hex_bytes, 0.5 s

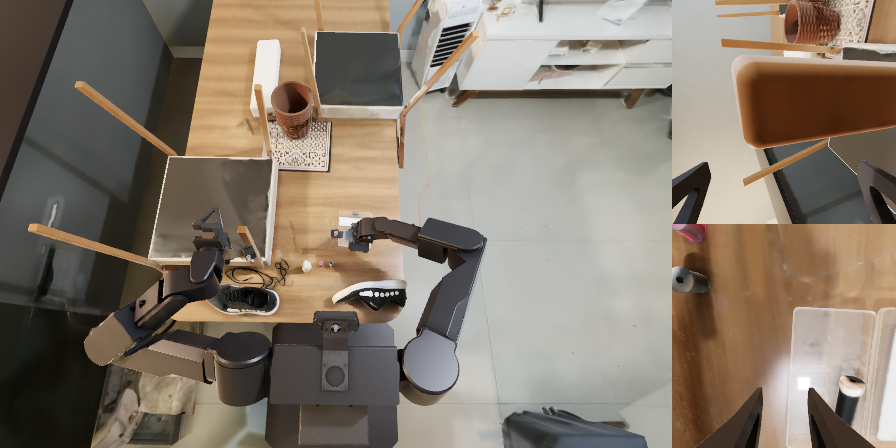R 76 1239 357, -22 98 -1, 5 2 100, 30. L -290 843 295, 1 34 94, 0 94 -34, 99. Camera 1293, 1 94 33, 100 -1 0

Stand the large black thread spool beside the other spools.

6E396F7DB7DE36D832D1A80080080080080080001A
